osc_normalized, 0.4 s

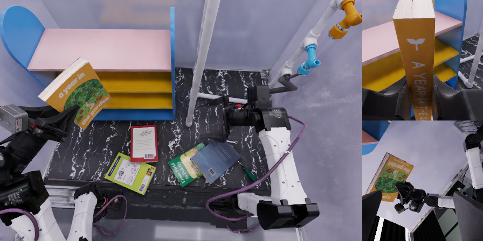R 249 -116 336, 16 87 -48, -79 -18 -59, 96. L 206 250 476, 87 -47 15, -46 -88 -9, 22. Camera -28 -41 903, 44 0 -90, 4 -100 2

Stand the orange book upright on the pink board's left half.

[-0.057, 0.056, 0.004, -0.029, -0.007, 0.055, -0.94, 0.058, 0.269, 0.182, -0.053, 0.051, 0.248, 1.00]
